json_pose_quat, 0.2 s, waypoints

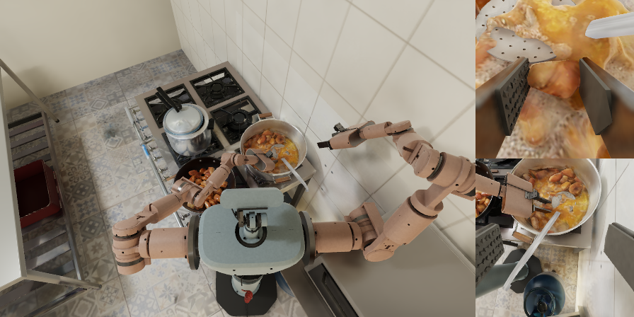R 417 -356 466, 42 38 -83, 55 -83 -10, 82. L 557 -177 78, 38 -61 -69, -81 -58 7, 37. Camera -199 32 1391, 51 0 -86, -3 -100 -2
{"right": {"position": [0.417, -0.356, 0.466], "rotation": [0.130, -0.918, -0.263, -0.266], "gripper": 0.082}, "left": {"position": [0.557, -0.177, 0.078], "rotation": [0.206, 0.825, -0.408, 0.333], "gripper": 0.037}}

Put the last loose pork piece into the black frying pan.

{"left": {"position": [0.555, -0.173, 0.100], "rotation": [0.203, 0.823, -0.410, 0.336], "gripper": 0.033}}
